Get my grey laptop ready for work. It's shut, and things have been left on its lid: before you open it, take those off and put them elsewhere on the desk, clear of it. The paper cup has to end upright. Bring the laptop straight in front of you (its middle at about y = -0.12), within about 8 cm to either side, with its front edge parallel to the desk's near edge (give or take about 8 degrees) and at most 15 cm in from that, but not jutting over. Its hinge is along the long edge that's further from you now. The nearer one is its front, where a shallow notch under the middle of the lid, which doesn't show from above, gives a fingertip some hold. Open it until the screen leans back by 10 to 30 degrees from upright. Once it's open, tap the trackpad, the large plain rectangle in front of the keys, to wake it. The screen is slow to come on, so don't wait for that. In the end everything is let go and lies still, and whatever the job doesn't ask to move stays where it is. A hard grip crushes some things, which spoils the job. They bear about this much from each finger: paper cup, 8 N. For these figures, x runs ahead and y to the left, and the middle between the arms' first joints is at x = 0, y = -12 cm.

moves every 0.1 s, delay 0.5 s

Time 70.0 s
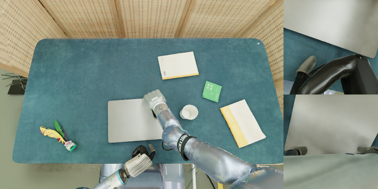C576 R511669274489591460460533586095e547555226 L498670227515591538588471537060e417605193

R499499496495499501500
R498493505496500500500
R497488514
R497491522
R497498524
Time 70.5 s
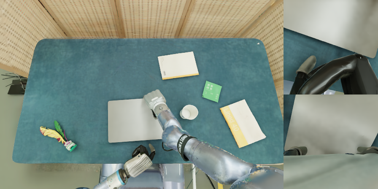C576 R511669274489591460460533586095e546555226 L498670227515591538588471537060e417605193

R496509513
R496514503
R499517495
R501515493
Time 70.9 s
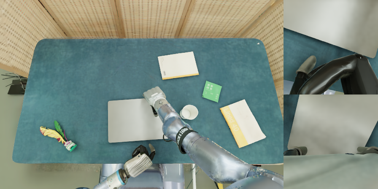C576 R510666278489589456460536584095e540553224 L498670227515591538588471537060e417605193

R501509491
R500504489
R500502491
R500504490
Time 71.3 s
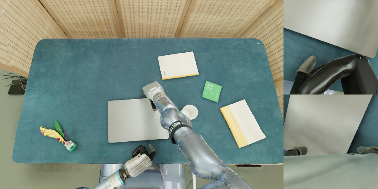C576 R509668283489589456460536584095e532558222 L498670227515591538588471537060e417605193

R502505488
R503504488
R503504486
R503504483
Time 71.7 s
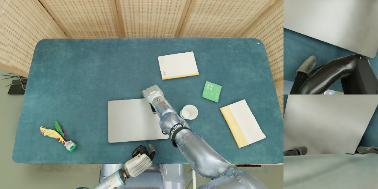C576 R509672280489589456459536584095e536559223 L498670227515591538588471537060e417605193

R503504482
R502504481
R500504485
R498504489
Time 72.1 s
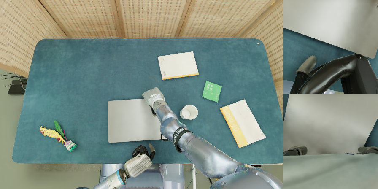C576 R510672277489590458460535585095e542559225 L498670227515591538588471537060e417605193

R497504491
R497504491
R497504491
R497504491
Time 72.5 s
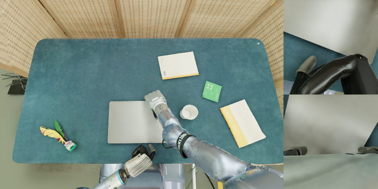C576 R512672274489590458460534585095e546558225 L498670227515591538588471537060e417605193

R497504491
R497504491
R498504491 L501501502
R497504491 L502503504
R497504491 L501502504
R497504491 L501503505
R497504491 L502504505
R497504491 L502503504
R497504491 L501504502
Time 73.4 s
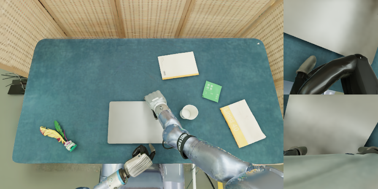C576 R512672274489590458461534585095e546558225 L499670228515591538588471536060e417605193

R497504491 L499507502
R497504491 L499505501
R497504491 L500503499
R497504491 L500504499e499504493
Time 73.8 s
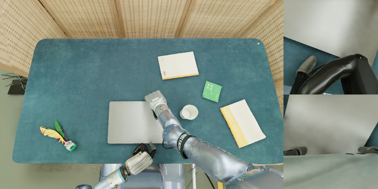C576 R512672274489590458461535585095e546558225 L499671229515591538588470536060e419606194

R497504491 L500505500e500504492
R497504491 L499505501
R497504491 L500505500
R497504491 L499506500
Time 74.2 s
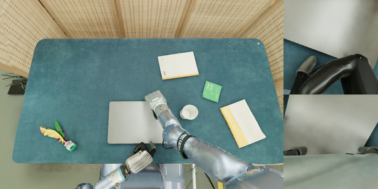C576 R512672274489590458461535585095e546558225 L499673230515591538588471536060e420607193

R497504491 L499508500
R497504491 L500500500500500500500
R497504491
R497504491
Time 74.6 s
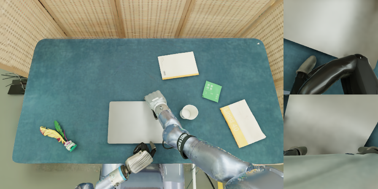C576 R512672274489590458461535585095e546558225 L500674230516591539588469536060e421608191

R497504491
R497504491 L499500504
R497504491 L499499507
R497504491 L499499506
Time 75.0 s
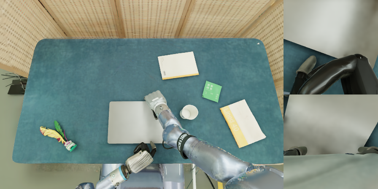C576 R512672274489590458461535585095e546558225 L500674230517591539588468536060e421609191

R497504491 L500500504
R497504491 L500500505
R497504491 L500500506
R497504491 L500500505
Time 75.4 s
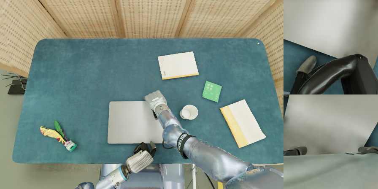C576 R512672274489590458461535585095e546558225 L500674230516591539588469536060e421608191

R497504491 L499500505
R497504491 L499500506
R497504491 L500500500
R497504491 L500500500500500500500
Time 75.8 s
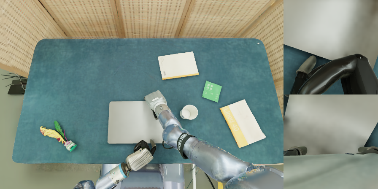C576 R512672274489590458461535585095e546558225 L500674232516591539588469536060e421608192

R497504491
R497504491
R497504491
R498504491
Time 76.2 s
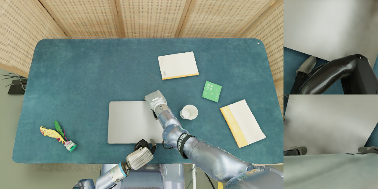C576 R512672274489590458461534585095e546558225 L500674233517591538588469535060e421608193

R498504491 L499498503
R497504491 L500497505
R497504491 L500495506
R497504491 L500492506
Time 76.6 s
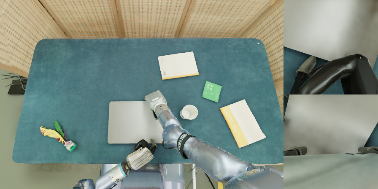C576 R512672274489590458461535585095e546558225 L500674233517591538588469535060e421608193

R497504491 L499490507
R497504491 L499489507
R497504491 L499488507
R497504491 L498488507
R497504491 L498488508
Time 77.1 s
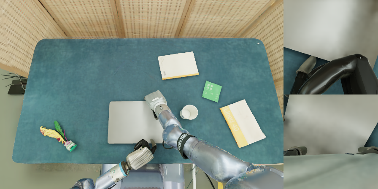C576 R512672274489590458461534585095e546558225 L501674233517592537589470535060e421607194

R497504491 L499488508
R497504491 L499488508
R497504491 L498488508
R497504491 L498493503
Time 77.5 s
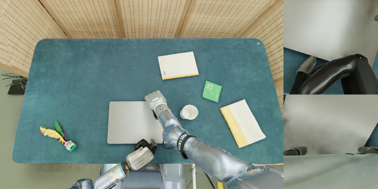C576 R512672274489590458461534585095e546558225 L501671233517592536589470535060e419605195

R497504491 L499499497
R497504491 L499504498
R497504491 L500509500
R497504491 L501506500
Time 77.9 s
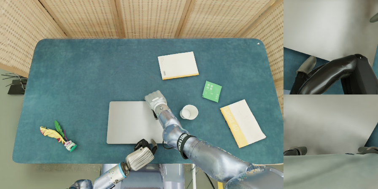C576 R512672274489590458461534585095e546558225 L501668233517592536589470535060e417603196

R497504491 L501501498
R497504491 L501499498
R497504491
R497504491
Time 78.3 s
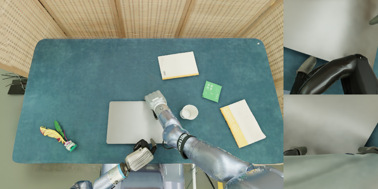C576 R512672274489590458461534585095e546558225 L500669234516591538588469536060e417604195

R497504491
R497504491
R497504491
R497504491
R497504491
R497502499 L500500501
R497499506 L500500502
R497487512500499500500 L500500503
R499475517504500499500 L500500504
R505459516508501499500 L498493506500499500500
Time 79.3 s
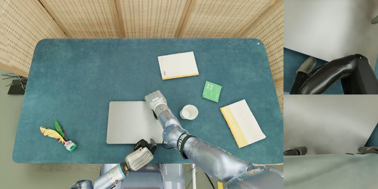C576 R512672274489590458461534585095e546557225 L500669233517591538588469536060e418605195

R509451510510502498500 L496485507500497500500
R530460500512502497500 L496479508500497499500
R550474490513501497500 L496474510500497497500
R562482485512501497500 L496470514501497496500
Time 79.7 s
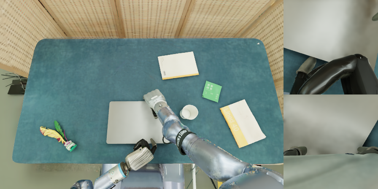C576 R510669276489589457459536584095e544555225 L500669234517591538588469536060e418604195

R560480486513501497500 L496466518502497495500
R560480487513502497500 L496463524502497495500
R560481485512502498500 L496460529502496494500
R561482485512502498500 L495461535502496494500
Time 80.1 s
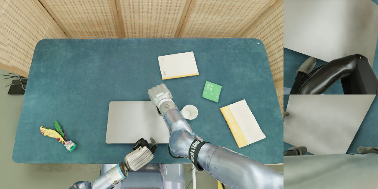C576 R518654276491595469462525589095e553543225 L500663235517591537587468538060e415601197

R560482485511502497500 L494463537502496494500
R551485488509502497500 L494467541502496494500
R542487490507501498500 L494471543501496494500
R528491494506501499500 L495473544502496496500
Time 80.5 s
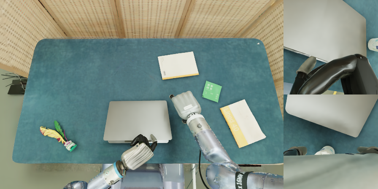C576 R542647269494599485463511592095e574541222 L500650240523590538584462539060e410595200

R519494497506501499500 L496476544502497498500
R508496499504501499500 L497481545
R503499499 L498484546
L498488546
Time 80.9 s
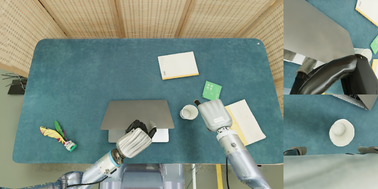C576 R563641263497600499465500594095e590541214 L499636254531587539578453542060e408588206

L498492547
L498496545
L499499542
L500503536
